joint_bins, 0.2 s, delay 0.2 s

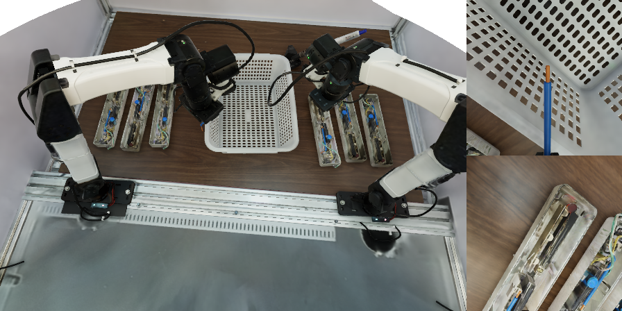R joints 37 91 70 -61 15 -3, 275 -254 116, 27 -14 -95, 58 -77 28, 22. L joints -59 104 92 -71 -1 -16, 187 89 135, 6 -8 -99, -69 -73 2, 3. Camera -201 4 776, 40 1 -92, 5 -100 1

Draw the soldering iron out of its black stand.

126 137 141 126 133 106 64 136 116 111 131 125 116 0
